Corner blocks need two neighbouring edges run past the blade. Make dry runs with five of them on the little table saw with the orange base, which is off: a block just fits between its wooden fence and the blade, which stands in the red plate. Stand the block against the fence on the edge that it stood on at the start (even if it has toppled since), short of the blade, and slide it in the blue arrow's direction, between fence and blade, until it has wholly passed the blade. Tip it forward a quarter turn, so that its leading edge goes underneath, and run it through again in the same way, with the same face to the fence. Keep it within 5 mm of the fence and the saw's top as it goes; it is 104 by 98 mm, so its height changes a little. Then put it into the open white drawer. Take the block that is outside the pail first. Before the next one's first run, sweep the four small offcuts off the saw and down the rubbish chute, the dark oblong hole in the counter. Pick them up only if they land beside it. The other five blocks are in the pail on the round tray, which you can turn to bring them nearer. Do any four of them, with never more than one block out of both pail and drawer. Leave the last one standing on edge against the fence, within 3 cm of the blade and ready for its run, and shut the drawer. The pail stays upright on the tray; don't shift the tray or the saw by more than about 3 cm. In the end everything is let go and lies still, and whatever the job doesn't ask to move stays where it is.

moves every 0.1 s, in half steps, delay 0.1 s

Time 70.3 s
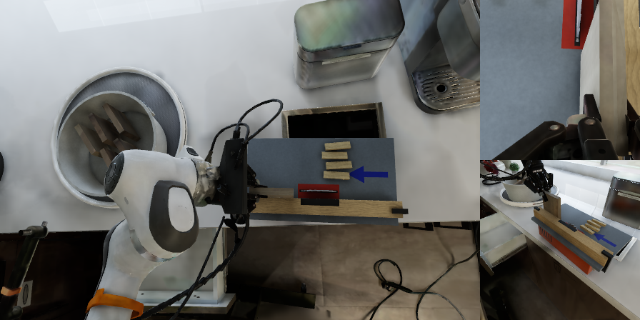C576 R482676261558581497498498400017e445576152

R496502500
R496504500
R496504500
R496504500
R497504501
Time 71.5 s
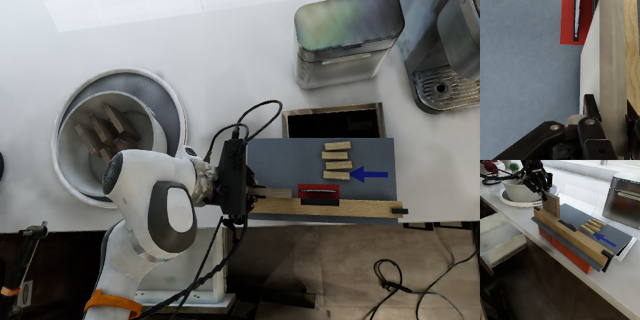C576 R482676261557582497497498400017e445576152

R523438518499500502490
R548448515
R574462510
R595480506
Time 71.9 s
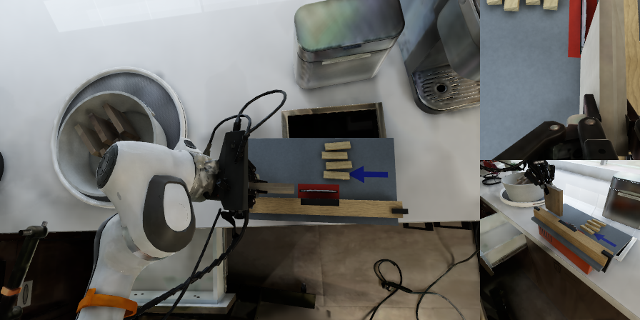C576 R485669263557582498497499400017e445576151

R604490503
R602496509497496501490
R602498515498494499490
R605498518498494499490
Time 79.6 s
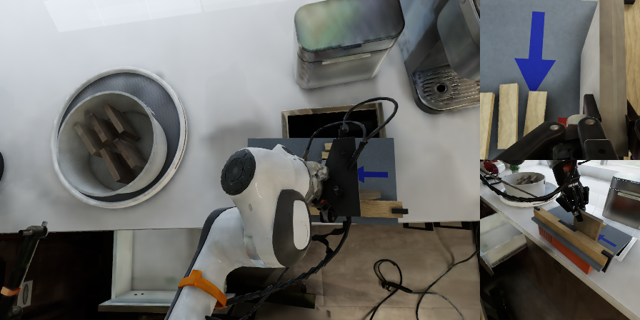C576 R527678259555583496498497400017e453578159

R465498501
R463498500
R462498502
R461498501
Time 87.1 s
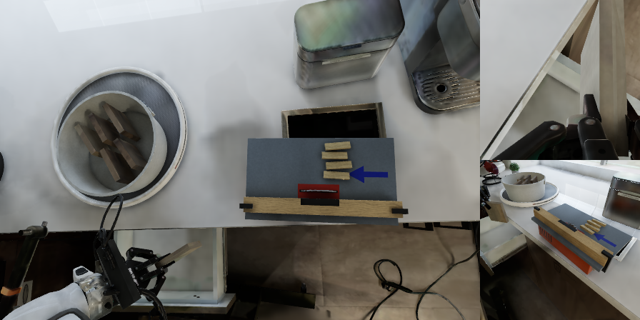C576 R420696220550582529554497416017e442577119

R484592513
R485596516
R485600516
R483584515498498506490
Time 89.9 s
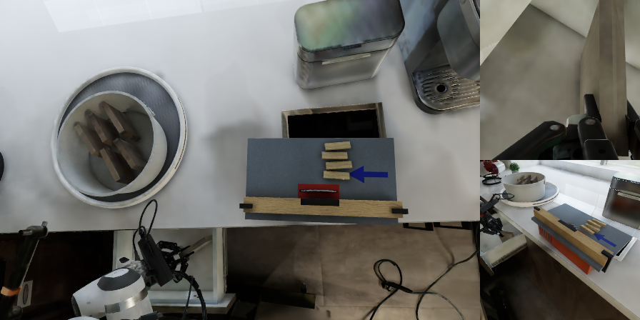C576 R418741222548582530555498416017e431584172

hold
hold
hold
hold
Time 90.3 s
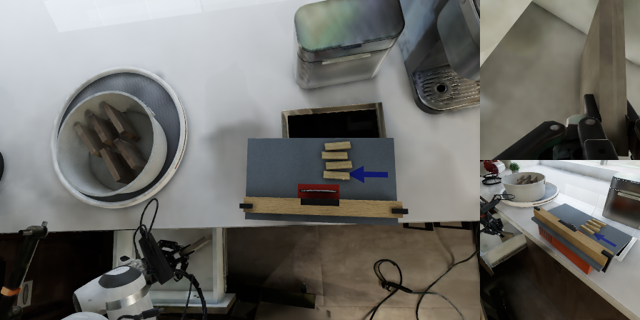C576 R418742222548582529555498416017e431584173

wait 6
R501500498
R501504498
hold
R499504497
R500504496500500500514
R500504496498500499511
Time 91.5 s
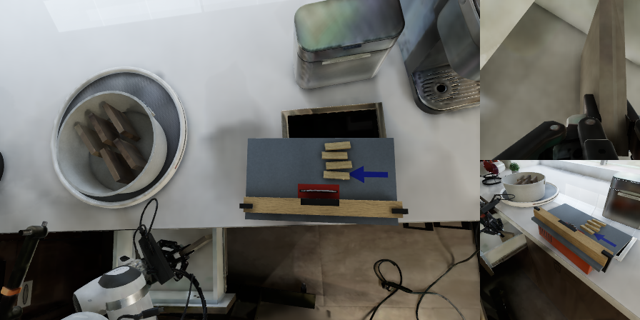C576 R418742222548582530555498416017e431584173

R500504496498500499511
R500504496
R500504496
R500504496
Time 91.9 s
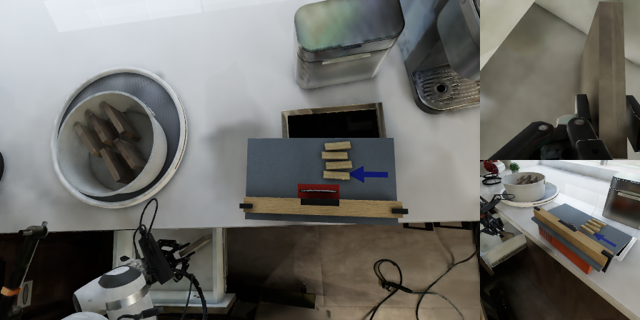C576 R418742222548582530555498417028e431584173

R500504496
R500504496
R501502498
R501502498
hold
R500482500
R500462500
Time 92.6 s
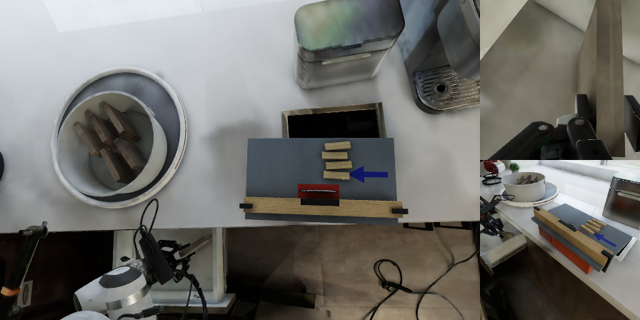C576 R418743221548583529555498416028e431584173

R499432502
R499404504502500501500
R504370501505506504500
R507346499506512507500
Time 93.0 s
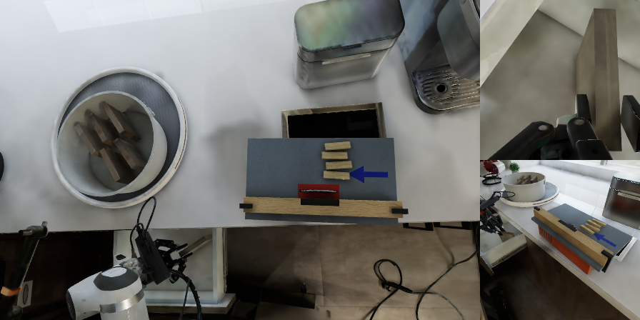C576 R417737222549583526552496415028e432582166

R506332507508520512500
R504328517509526515500
R499340530511534515500
R495356539509538516500
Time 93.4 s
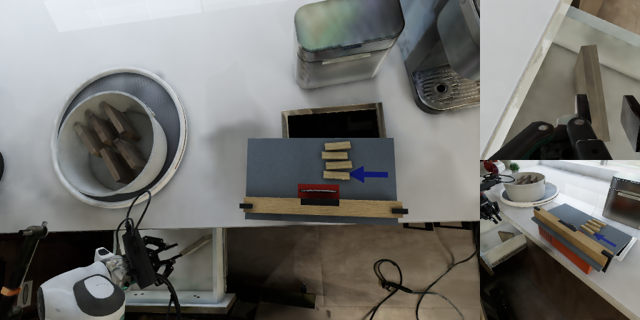C576 R416715224547586521540500408028e434576144

R488376551506542517500
R481390559503544519500
R476404566503546519500
R472410569501546520500
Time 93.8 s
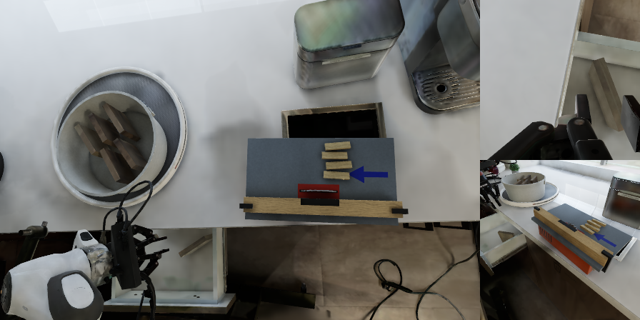C576 R413695232542590514515509402028e437575133

R470420574501550520500
R469430578501552520500
R466444583501552520500
R464454589501552520500
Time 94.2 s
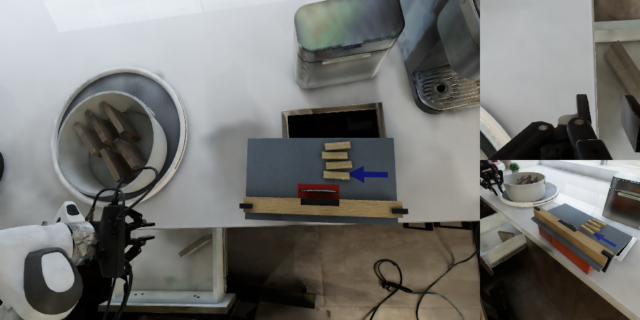C576 R410684240536593508494511401028e437575137

R463464593500554522508
R461470596498554521508
R461478601498554521510
R461486603498554521500
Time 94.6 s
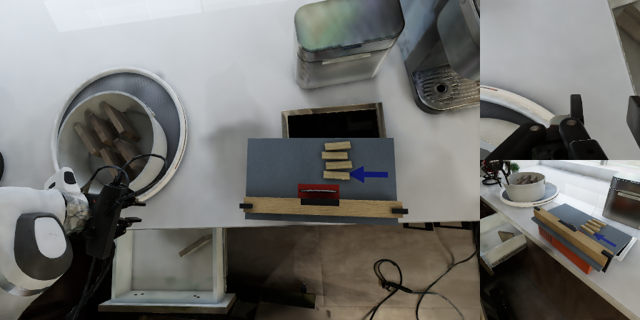C576 R404678254526597502465511407037e436576150

R469494578498540514500
R469500578498538514505
R465502581498540514505
R472498569499534513500
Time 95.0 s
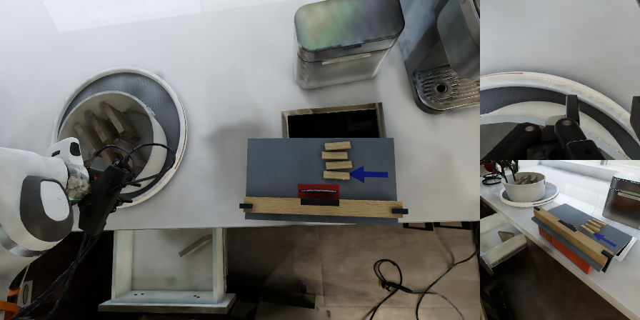C576 R400678264519598499449509414043e436579160

R473498573499534513506
R475500572499534513506
R476500570499534513500
R483498553498526510500
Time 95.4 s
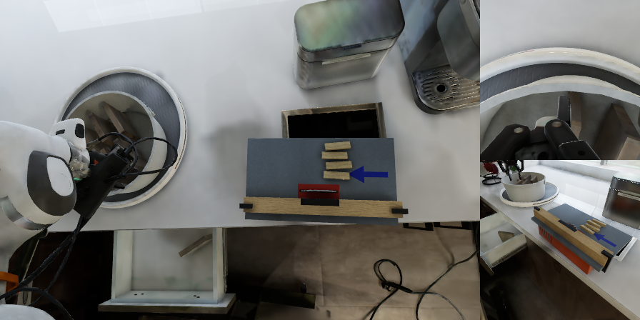C576 R396678275512599498434506425051e435582169

R485498548496522509505
R488498540497520507505
R489496539497520507500
R490496535498518506500
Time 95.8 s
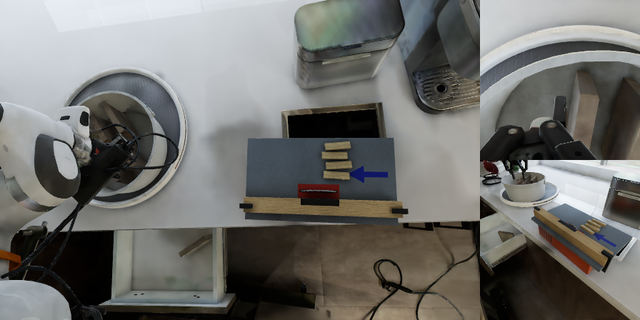C576 R394679280508600497428503431057e435585175

R492496531498516506500
R493496527498514506500
R494496526498514506500
R494496526499514504500
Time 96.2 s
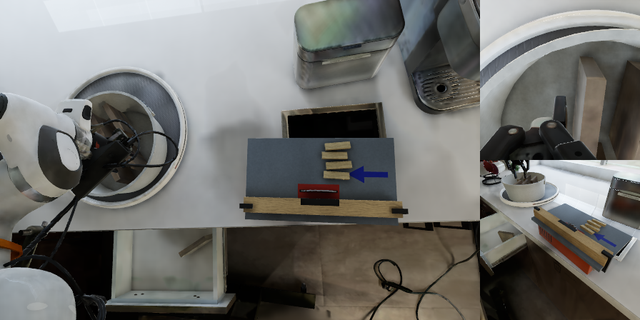C576 R392679283505600497424502435057e435586178

R497496523499512504500
R500496517499508504500
R499496513497506501500
R501494509
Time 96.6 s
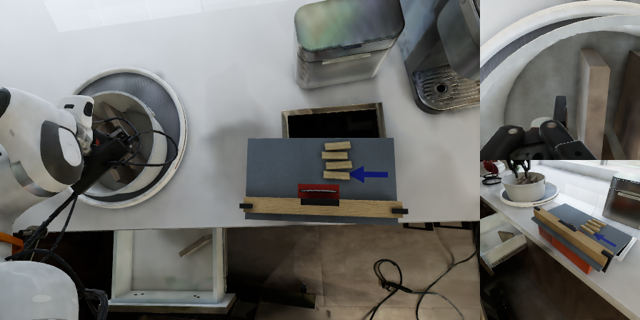C576 R391679285504600497422501437057e435587179

R501494507
R501494507
R501496507
R500498504
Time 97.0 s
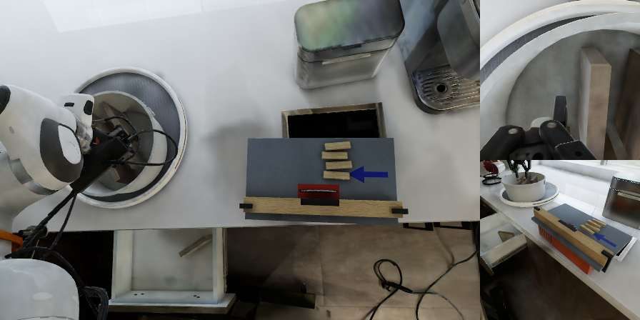C576 R392678286504600496421501439057e435588180

hold
hold
hold
hold
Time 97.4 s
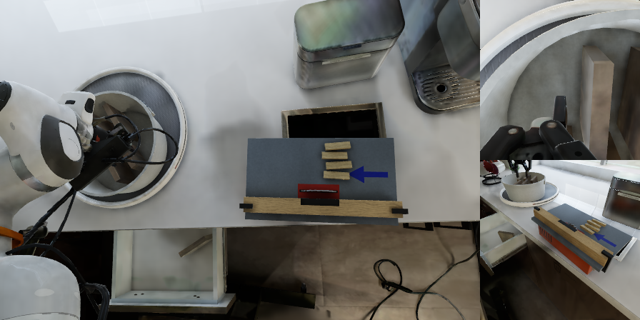C576 R392679287503600496421500439057e435588181

hold
hold
hold
hold
R500514496500500500487
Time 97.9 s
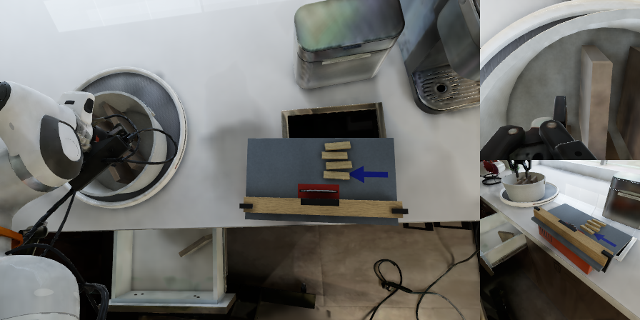C576 R391679286504600496421500439057e435588181

R499528493500500500487
R497544492500500500486
R497556492
R499560497
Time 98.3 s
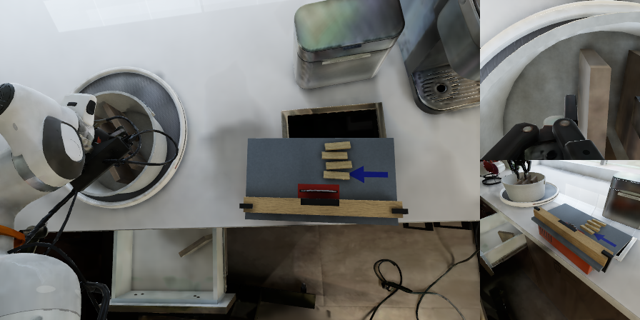C576 R391682285504600494421499439040e435589182

R499556502
R501542503
R501534503506498500500
R501528503506498500500
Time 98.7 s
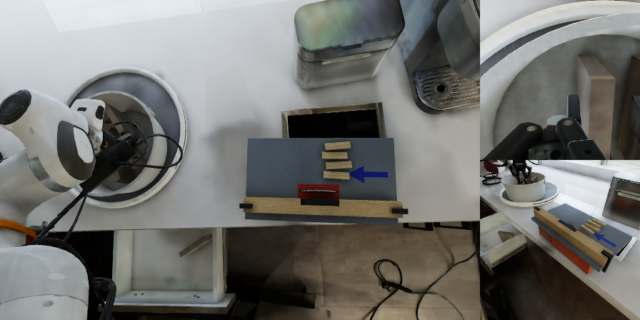C576 R391689285503600493420498439040e434590184

R503526503506498500500
R503528503506498500500
R503524503507498499500
R503524503507498499500
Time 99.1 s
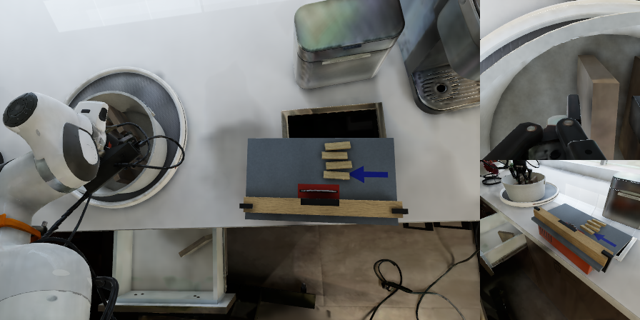C576 R391691285503600493420498439040e434590184

R503524503507498499500
R506522502507498499500
R506518502507498499500
R506512502505498498500
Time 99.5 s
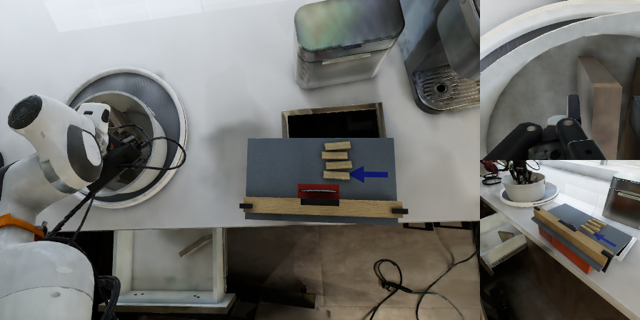C576 R390693285502600493420498439040e434590184

R505510504505498498500
R505508504505498498500
R505508504505498498460
R505508504505498498460
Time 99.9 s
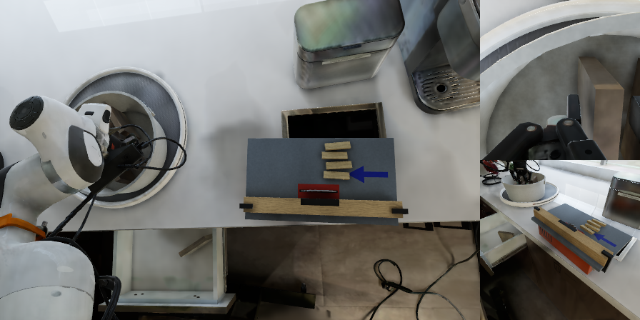C576 R391694285503600494421498439038e434591185

R504506501504500500463
R503502499503500499472
R503498497503500499482
R503498497501500498483
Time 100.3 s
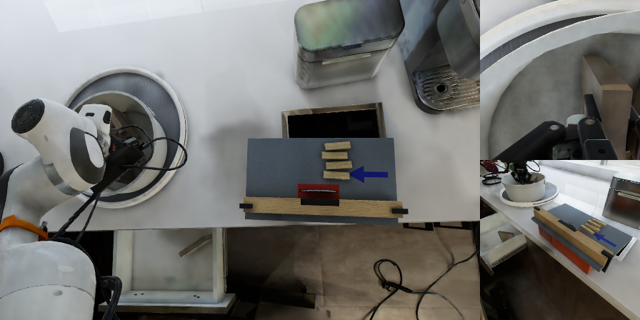C576 R391695286503600495421500439017e434590184

R501498496500500500483
R501498496500500500483
R501498496
R501498496
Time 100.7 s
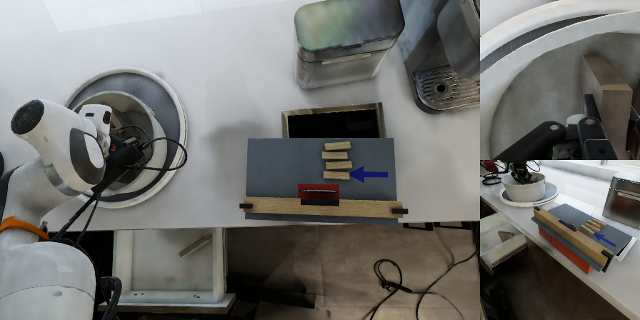C576 R391695286503600496421500439017e434590184

R501498496
hold
hold
hold
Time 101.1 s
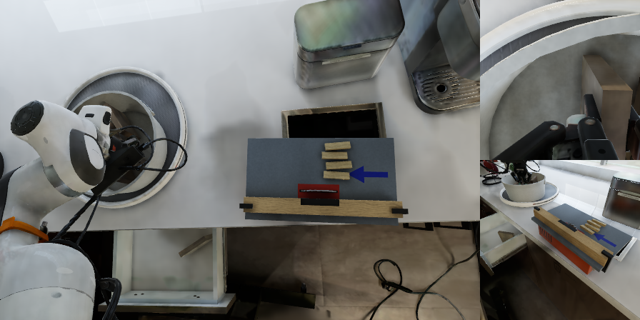C576 R391695285504600496421500439017e435590183

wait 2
R500478500
R499458497
R499422491
R500390485
R498364478
R497350475
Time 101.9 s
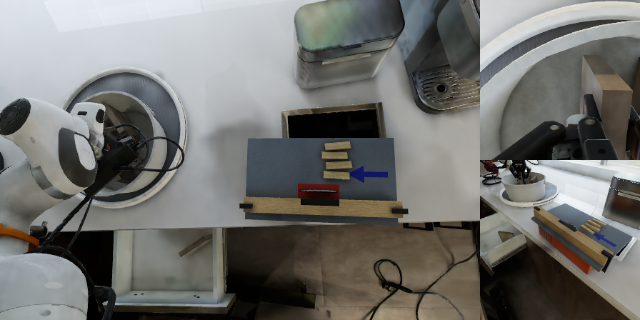C576 R392683284505600497421502439017e435587179

R499358476
R505374478496496505490
R520406482496490505490
R536432484493486506490
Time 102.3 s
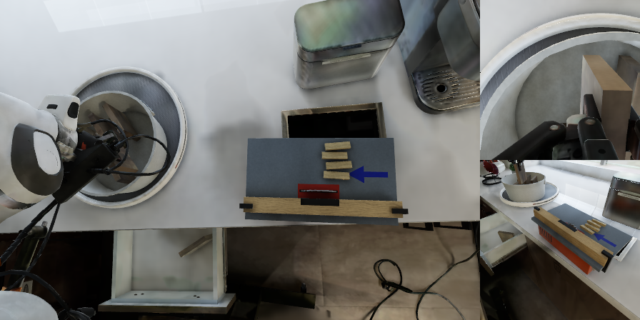C576 R394665281506600498420504440017e436583172

R558462489493480506490
R574480489493478506490
R571492490493478506490
R577498486494478504490
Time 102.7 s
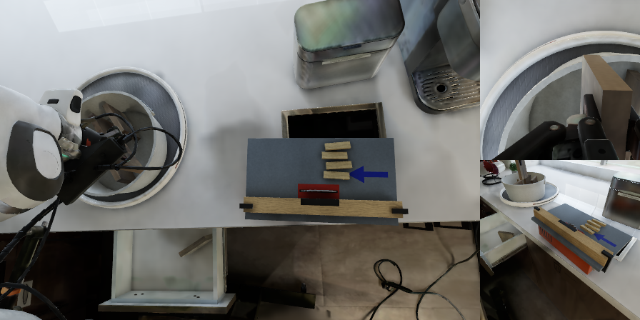C576 R405659280506600498424503435017e438581167

R578498482496476505490
R583498482498474506490
R564496485498478506490
R565496488500478506490
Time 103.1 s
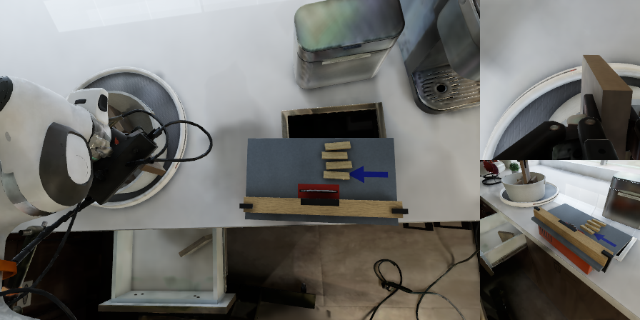C576 R419660278507600496430502428017e440580164

R567496490501476507490
R577498492501474507490
R562498495501478507490
R564498496501478507490
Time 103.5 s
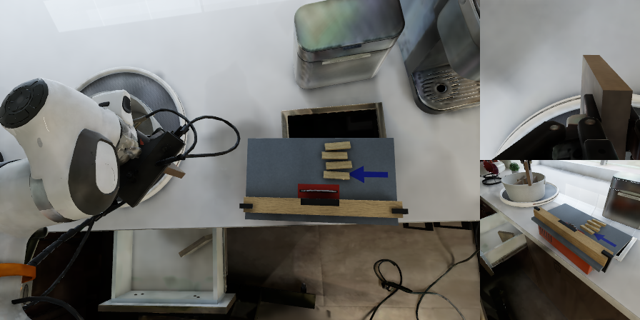C576 R431660276507600495437501422017e442578161

R566498496503476508490
R575498496503474508490
R561498499503478508490
R564498498503478508490
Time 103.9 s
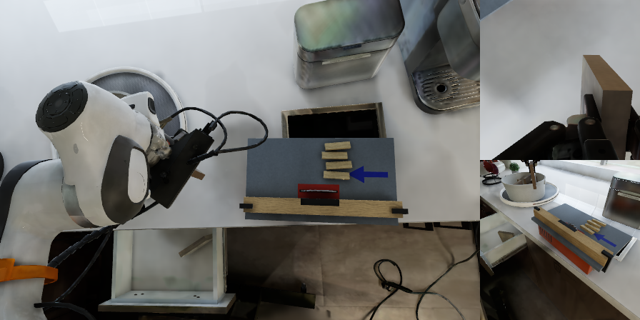C576 R444660274507600496444500417017e443578158

R567498499503478508490
R576498498504476506490
R562498501504478506490
R564498502502478505490
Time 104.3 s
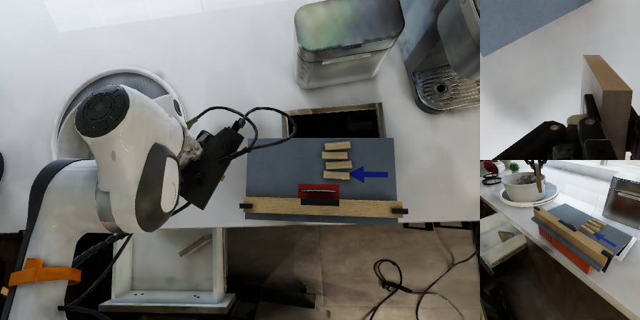C576 R456661273507600496451500413017e445577157

R566498501502476505490
R577500501502474505490
R565500505504478506490
R569500504505478504490
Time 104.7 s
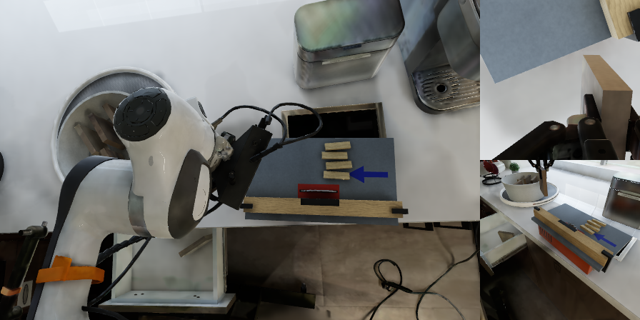C576 R466661271507600496457499409017e446577156

R571500505505476504490
R578500504503474503490
R565500505503478503490
R571500507503478503490
